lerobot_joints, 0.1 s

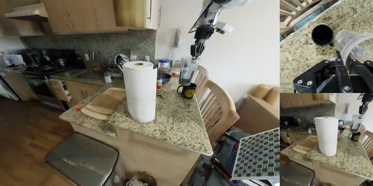R joints 1 -10 -8 -110 5 99 -7, 505 -38 261, 1 9 -100, 5 99 9, 10. Camera 270 566 384, 67 -53 -52, -63 -78 -2
{"j1.pos": 1.0, "j2.pos": -9.8, "j3.pos": -7.6, "j4.pos": -109.5, "j5.pos": 4.7, "j6.pos": 99.3, "j7.pos": -6.7, "grip.pos": 12}

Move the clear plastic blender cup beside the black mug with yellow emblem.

{"j1.pos": -0.5, "j2.pos": -4.8, "j3.pos": -9.8, "j4.pos": -103.9, "j5.pos": 4.6, "j6.pos": 98.1, "j7.pos": -11.0, "grip.pos": 0}
